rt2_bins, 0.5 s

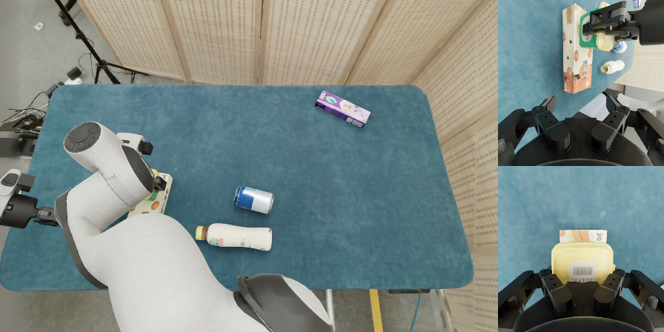R 464 312 73, 0 -1 -100, -7 -100 1, 63. L 337 434 130, -6 -76 -64, -1 -64 77, 85. Camera 263 -1 839, 36 2 -93, 8 -100 1

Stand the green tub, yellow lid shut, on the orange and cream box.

0 128 128 128 128 128 128 184 128 128 128 128 128 128 0
